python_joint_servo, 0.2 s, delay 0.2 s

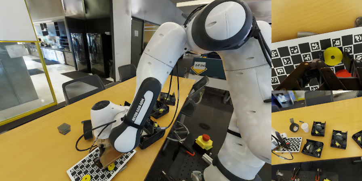R joints 10 27 21 -132 -18 152 54, 419 280 34, -7 -1 -100, 15 99 -2, 36. Camera 117 462 603, 59 -68 -42, -74 -67 4
arm.servo_j([0.179, 0.466, 0.359, -2.298, -0.319, 2.660, 0.942])
arm.gripper.move(0.036)

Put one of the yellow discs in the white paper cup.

arm.servo_j([0.144, 0.397, 0.398, -2.307, -0.264, 2.595, 0.899])
arm.gripper.move(0.000)
